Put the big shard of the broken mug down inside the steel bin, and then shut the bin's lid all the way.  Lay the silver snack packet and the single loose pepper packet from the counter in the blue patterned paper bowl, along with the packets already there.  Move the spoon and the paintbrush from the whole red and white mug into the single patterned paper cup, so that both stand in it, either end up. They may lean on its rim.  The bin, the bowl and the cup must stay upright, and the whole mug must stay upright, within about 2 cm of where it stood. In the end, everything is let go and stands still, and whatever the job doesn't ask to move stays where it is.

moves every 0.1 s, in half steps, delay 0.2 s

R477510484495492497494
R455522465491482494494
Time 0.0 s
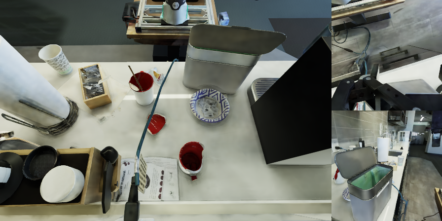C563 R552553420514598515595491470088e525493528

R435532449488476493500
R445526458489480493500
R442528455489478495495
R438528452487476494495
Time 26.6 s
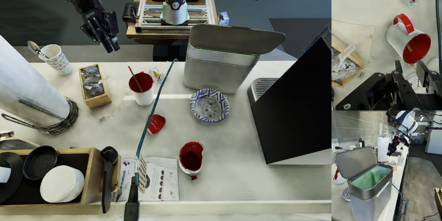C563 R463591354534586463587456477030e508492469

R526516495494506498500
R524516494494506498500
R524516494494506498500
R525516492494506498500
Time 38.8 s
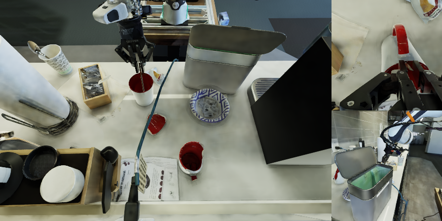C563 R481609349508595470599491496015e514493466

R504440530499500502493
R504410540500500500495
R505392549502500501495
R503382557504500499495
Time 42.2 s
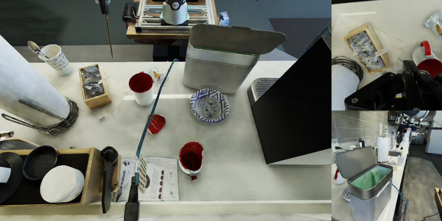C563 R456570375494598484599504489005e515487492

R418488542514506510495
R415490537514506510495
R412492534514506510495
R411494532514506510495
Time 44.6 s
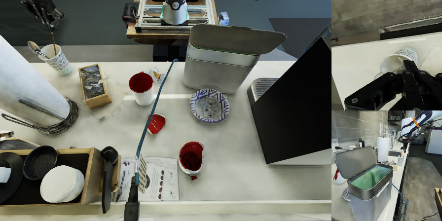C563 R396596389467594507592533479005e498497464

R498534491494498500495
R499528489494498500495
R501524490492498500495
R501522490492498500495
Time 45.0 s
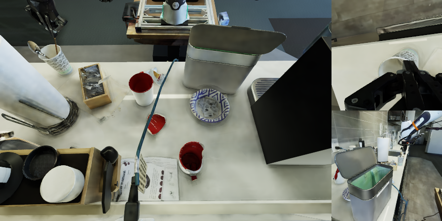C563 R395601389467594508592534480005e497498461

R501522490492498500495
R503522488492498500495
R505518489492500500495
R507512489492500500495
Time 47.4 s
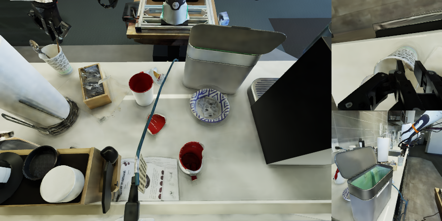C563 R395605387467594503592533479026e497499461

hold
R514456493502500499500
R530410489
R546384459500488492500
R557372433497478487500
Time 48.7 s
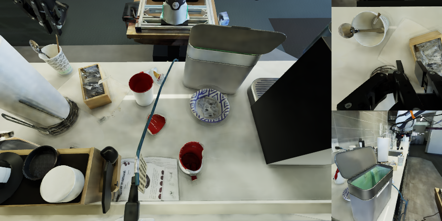C563 R414585368481598496598519500026e501497462

R543520441499482489500
R545522440499480489500
R556526432499478487500
R544522444499482489500
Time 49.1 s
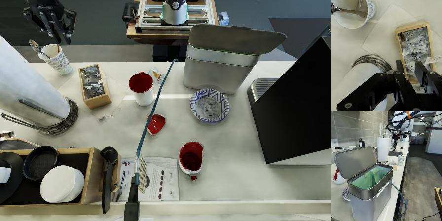C563 R423587359487599494599514510026e501499459

R545524442499482489500
R547526440497480487500
R555528434497478487500
R542522445497482489500
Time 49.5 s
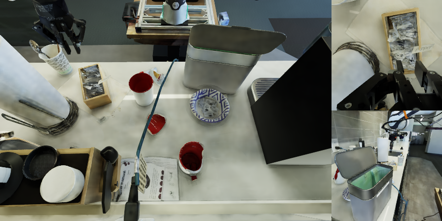C563 R431591352493599492598508519026e500501455

R545524442497482489500
R548526438495480488500
R556528432495478486500
R544524444497482489500
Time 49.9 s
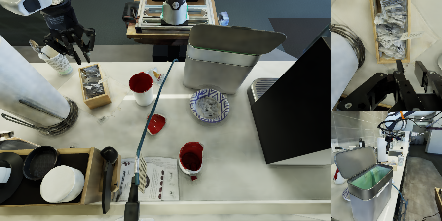C563 R440594344499600490596503528026e500503451

R545524442497482489500
R548526438495480488500
R554528432493478488500
R542524443494482490500
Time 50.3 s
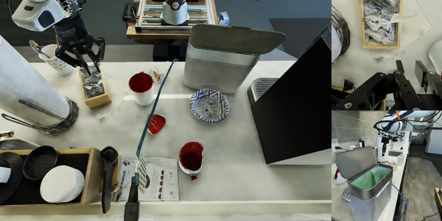C563 R449598336506599489593499537026e500506447

R543526441494482490500
R548528438495482488500
R556530430493478486500
R543526441495482488500
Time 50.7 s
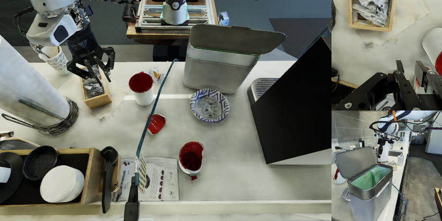C563 R457601329511599487589496546026e499510443

R543528439495482488500
R544530435493480488500
R553532427493478488500
R541526439493482488500
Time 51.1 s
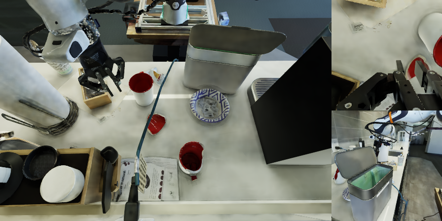C563 R465605321517598486584493554026e498515439

R544528437493482488500
R547530434493480488500
R550532431491480487500
R539528438493482488500
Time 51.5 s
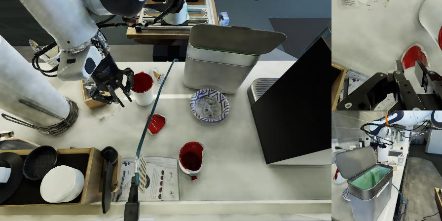C563 R474609313524596486577490562026e498521433

R531534446494486490500
R522534456494490492500
R519532462494492492500
R517528467496494493500
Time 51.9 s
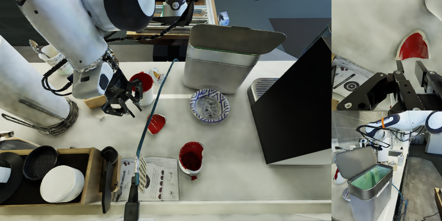C563 R481614307528595486572489569026e497529429

R512524470495496495500
R509520475495496495500
R508516477495496495500
R508514479495496495500
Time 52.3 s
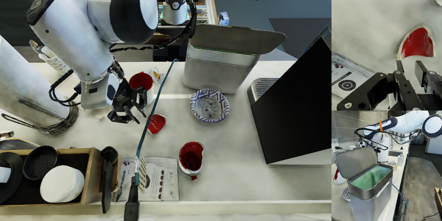C563 R483618304530594486570488571026e497533426

R506514479495498495500
R508514479497498495500
R503512482
R500508485
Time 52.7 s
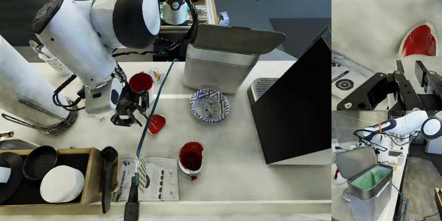C563 R485620303531594486569488572026e497535425

R497504489
R496502491
R496502493
R498502493
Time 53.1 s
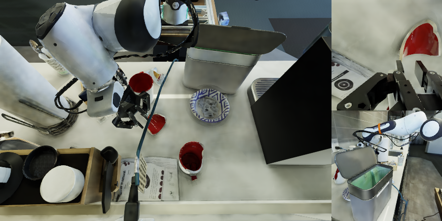C563 R486620302532594486568488572026e497537425

R498502493
R497502495
hold
hold
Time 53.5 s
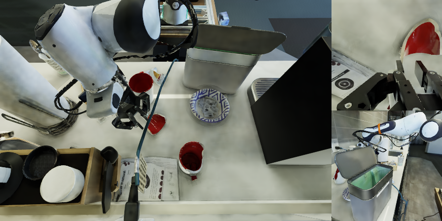C563 R485621301532594485568488572026e497538424

hold
hold
hold
hold
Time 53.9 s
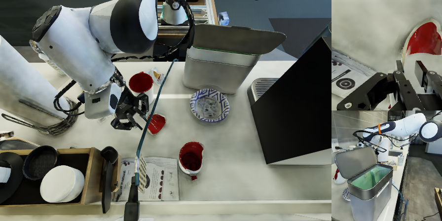C563 R485621300533593485568487572026e496539424

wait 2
R508518494496502493500
R514536485494504484500
R522560481493504486500
R523578477494504492500
R517564476494504498500
R514542479
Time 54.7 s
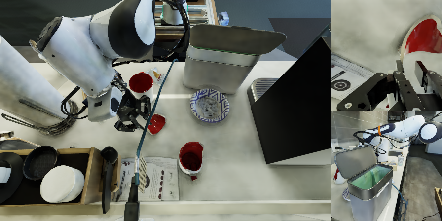C563 R488627300540590484568483572026e495542423

R507518481
R501504482
R498498483495502503474
R498500485497502503474
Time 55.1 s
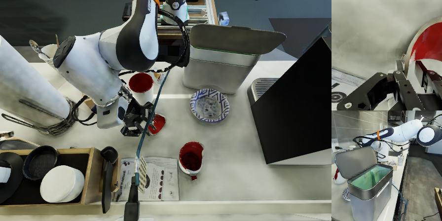C563 R490632299540590484568483571026e495545422

R499504487497502503477
R501506490497502503487
R500508492497502503493
R500508492497502503493
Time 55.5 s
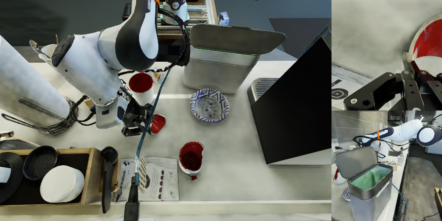C563 R490631298540590483568483571007e495545422

R500508492498502501493
R500508494
R499508498
R499508498
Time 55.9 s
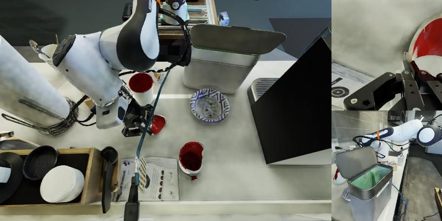C563 R490631297540590482568484571007e495545422

R499508498
R485476508
R472444519
R469402523
R473362530
R483378533
R494412538509498498493
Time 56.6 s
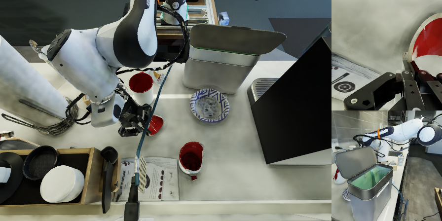C563 R487625296538590478569488571007e495543423

R500452537509498498493
R501478535511498497493
R501486535511498497493
R501486535511498497493
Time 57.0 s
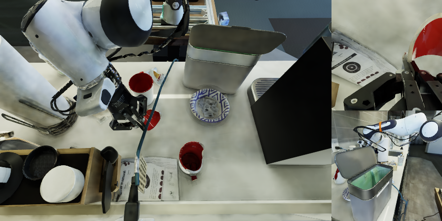C563 R486615296538590477569489571006e495538425

R497482528507500498493
R497482520
R498486514
R502492509
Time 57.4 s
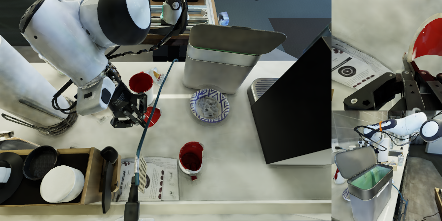C563 R486614299539590481569485571006e495537425

R503500505
R502504501
R501504498
R499502496
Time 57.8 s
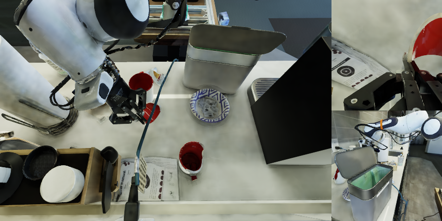C563 R486613301539590482569484571006e495535426

R500500494
R498500493
R498500493
R500500494
R500500494
R500500494
R500500494
R501500496
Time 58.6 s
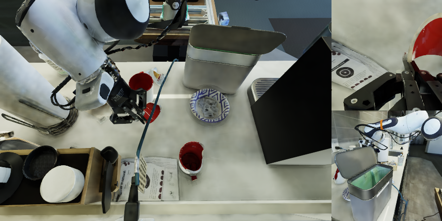C563 R486613301539590482569484571006e495535426

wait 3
R473464507494510500493
R443426518487520501493
R431394548487530501493
R435374580492536500493
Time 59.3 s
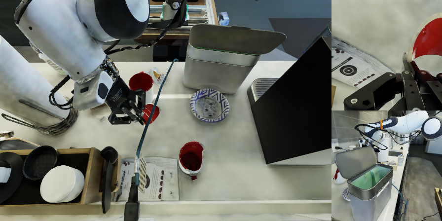C563 R483611299538590477571488569006e494531429

R472382619501538498493
R509398645509540498493
R525440625511530499493
R534462619513526499493
